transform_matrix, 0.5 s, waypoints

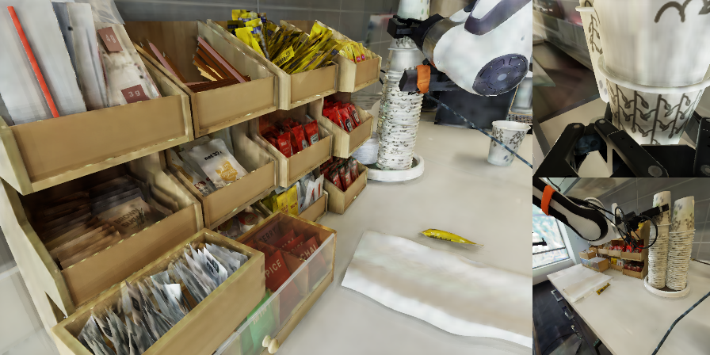R 651 -356 384, 62 -74 25, 77 64 0, 71. Camera 410 501 375, 56 -71 -42, -79 -61 -2
matrix: 0.158 0.769 0.619 0.651 -0.193 0.639 -0.745 -0.356 -0.968 -0.002 0.249 0.384; gripper: 0.071

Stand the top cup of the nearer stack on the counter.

matrix: 0.160 0.775 0.612 0.637 -0.195 0.632 -0.750 -0.352 -0.968 0.001 0.252 0.500
